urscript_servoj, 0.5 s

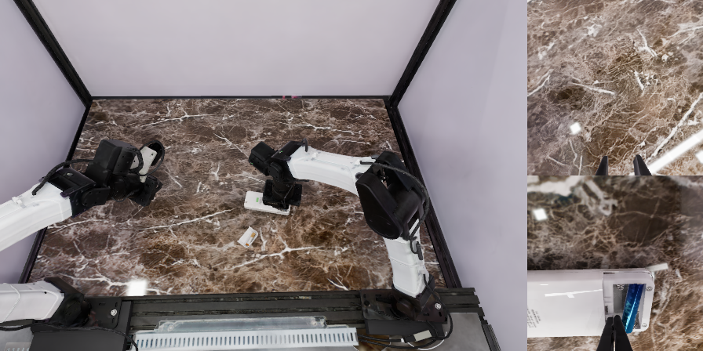R joints 50 124 91 -58 1 57, 279 -110 27, 0 -1 -100, -20 -98 1, 0. L joints -31 75 50 -29 -1 0, 294 226 136, 50 -29 -81, -50 -87 0, 21. Camera -114 -30 838, 52 -3 -85, -3 -100 2
servoj([0.8795, 2.1555, 1.5837, -1.0065, 0.0146, 1.0005]) # right
rq_move(255) # right
servoj([-0.5477, 1.3162, 0.8672, -0.4998, -0.0248, -0.0075]) # left
rq_move(200) # left

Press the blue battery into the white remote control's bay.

servoj([0.8715, 2.1357, 1.5600, -1.0003, 0.0101, 0.9834]) # right
rq_move(201) # left
